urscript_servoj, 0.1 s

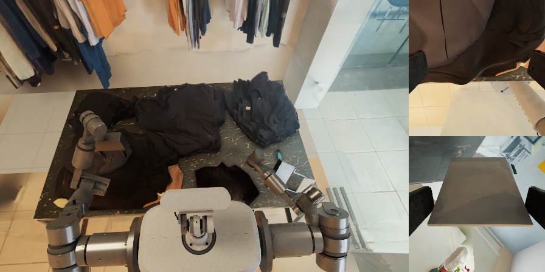R joints 134 -76 -134 -69 -24 135 -26, 374 -541 104, -22 -88 -41, 59 -46 67, 88. L joints -134 -77 114 -112 -44 140 -48, 485 414 311, 3 -2 -100, 0 -100 2, 94. Camera -156 -21 1387, 56 -1 -83, -5 -100 -2
servoj([2.3415, -1.3319, -2.3373, -1.2110, -0.4149, 2.3646, -0.4564]) # right
rq_move(16) # right
servoj([-2.3321, -1.3458, 1.9944, -1.9614, -0.7693, 2.4485, -0.8306]) # left
rq_move(1) # left

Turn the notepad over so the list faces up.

servoj([2.3671, -1.3083, -2.4202, -1.2153, -0.3039, 2.3748, -0.7828]) # right
rq_move(47) # right
servoj([-2.3378, -1.3473, 1.9951, -1.9558, -0.7701, 2.4487, -0.8302]) # left
